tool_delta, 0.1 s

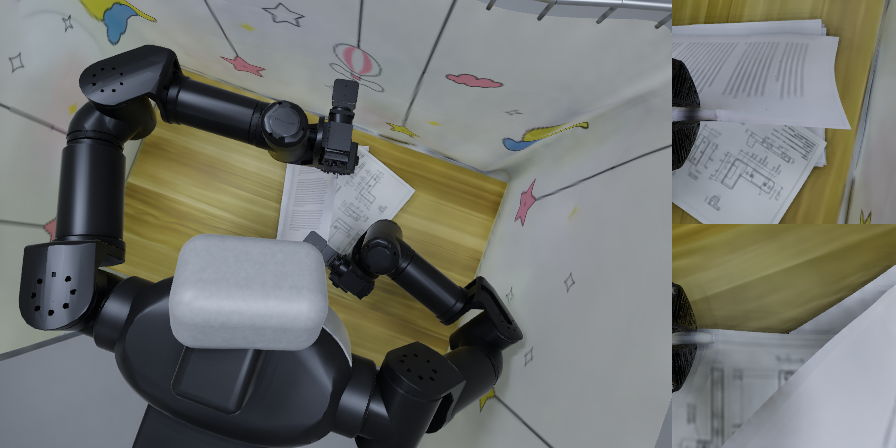R 19 1094 -39, -7 100 5, 63 1 77, 9. L 2 926 191, 0 100 0, 99 0 -15, 9. Camera 1125, 0 100 7, 100 0 0

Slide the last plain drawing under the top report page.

R505507498501500480491 L500500500500500500491
